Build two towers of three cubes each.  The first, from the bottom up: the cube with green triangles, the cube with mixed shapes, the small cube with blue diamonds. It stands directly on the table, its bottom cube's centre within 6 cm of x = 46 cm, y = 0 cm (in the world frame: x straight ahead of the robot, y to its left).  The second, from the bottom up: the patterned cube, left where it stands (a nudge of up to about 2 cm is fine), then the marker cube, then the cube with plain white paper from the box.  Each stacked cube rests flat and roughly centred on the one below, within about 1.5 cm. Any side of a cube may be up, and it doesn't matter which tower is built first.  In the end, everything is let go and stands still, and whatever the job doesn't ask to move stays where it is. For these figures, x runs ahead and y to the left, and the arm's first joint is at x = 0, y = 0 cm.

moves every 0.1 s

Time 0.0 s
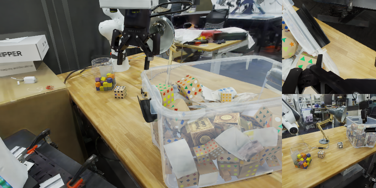C529 R488546372481596478410493544088e413431321

R513493499505506500484
R526486499511512499484
R525486499511511499487
R531491498513513499500
R533497499515515499500
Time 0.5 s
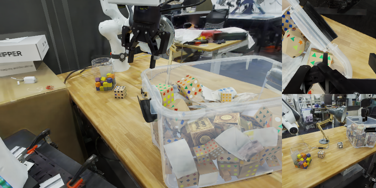C529 R496543371481598490417489554071e414431320

R538505499518517499500
R543513496519518499500
R534513497514513500500
R531518498513512500500
R529520502512512499500
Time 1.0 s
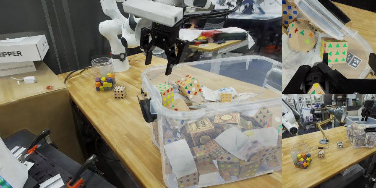C529 R508546369481597514429477567071e418432321

R525518503510510499500
R517521502507506499500
R510521504504503499500
R505520505
R502518505
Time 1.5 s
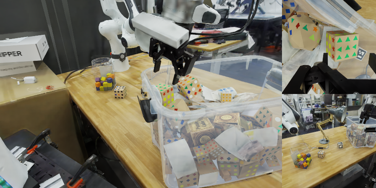C529 R513554370483596521434473571071e423434324

R501515505
R500513505
R499512506
R499512505
R499512505
